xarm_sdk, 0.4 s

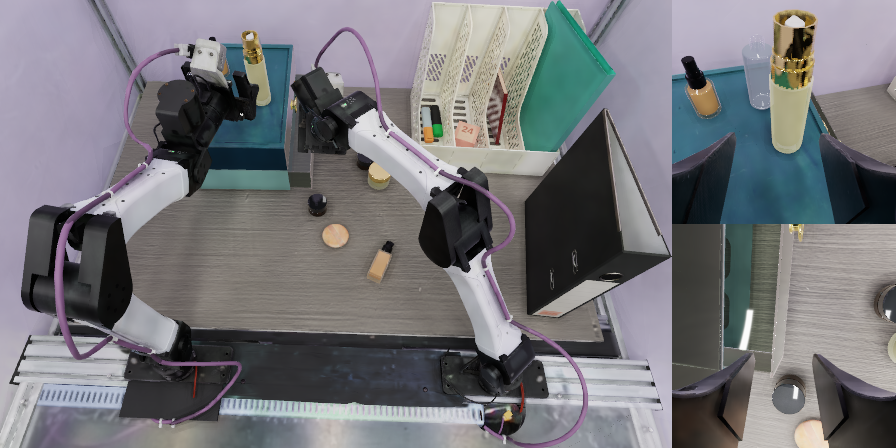R 450 60 129, 61 19 -77, 11 -98 -15, 50. L 492 218 263, 97 -24 0, -24 -97 2, 66. Camera -128 7 834, 48 1 -88, 4 -100 1
right.set_servo_cartesian([450.2, 60.5, 128.7, -168.9, -38.2, -0.5])
right.set_gripper_position(488)
left.set_servo_cartesian([491.5, 218.0, 262.9, 98.3, -88.9, 68.0])
left.set_gripper_position(648)

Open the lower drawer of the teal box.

right.set_servo_cartesian([452.1, 62.1, 120.3, -169.6, -38.1, -0.9])
right.set_gripper_position(490)
left.set_servo_cartesian([491.6, 218.2, 262.7, 99.4, -88.9, 66.9])
left.set_gripper_position(653)
